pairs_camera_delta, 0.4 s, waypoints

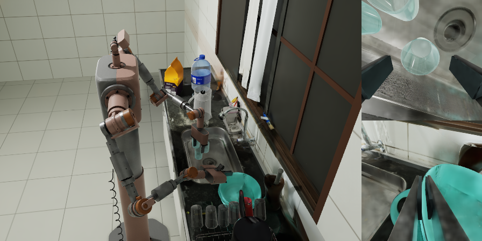R 269 289 1745, 86 4 50, 46 37 -81, 4. L 121 184 2136, -2 83 56, 57 47 -67, 78. Camera 1445, 0 -83 -56

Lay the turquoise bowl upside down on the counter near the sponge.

R: position x=+1 y=-16 z=-13 rotation rx=+5.3 ry=+0.7 rz=-0.8 grip=-4 | L: position x=-4 y=-15 z=-6 rotation rx=-0.1 ry=-0.4 rz=-0.3
